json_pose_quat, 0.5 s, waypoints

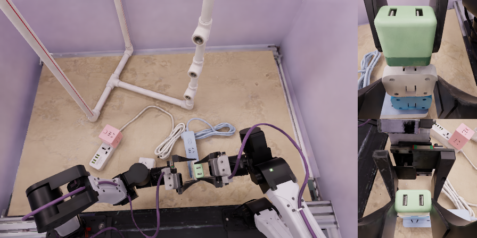R 139 -117 189, -3 94 -33, 96 12 25, 41. L 155 -112 120, 10 -99 0, -97 -10 -24, 65. Camera -9 -49 909, 41 -2 -91, -5 -100 0
{"right": {"position": [0.139, -0.117, 0.189], "rotation": [0.359, -0.482, -0.657, -0.455], "gripper": 0.041}, "left": {"position": [0.155, -0.112, 0.120], "rotation": [0.408, 0.465, -0.532, 0.578], "gripper": 0.065}}

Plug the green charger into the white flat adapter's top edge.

{"right": {"position": [0.140, -0.116, 0.183], "rotation": [0.363, -0.481, -0.659, -0.449], "gripper": 0.027}, "left": {"position": [0.156, -0.112, 0.120], "rotation": [0.408, 0.462, -0.531, 0.582], "gripper": 0.050}}
